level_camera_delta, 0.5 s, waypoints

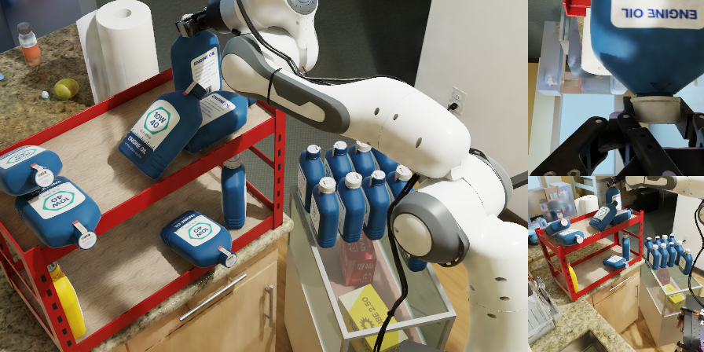R -151 766 1177, -62 53 58, -68 0 -73, 41. Camera 1315, 0 72 70, 100 0 0

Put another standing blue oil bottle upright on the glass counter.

R550416482506523504460
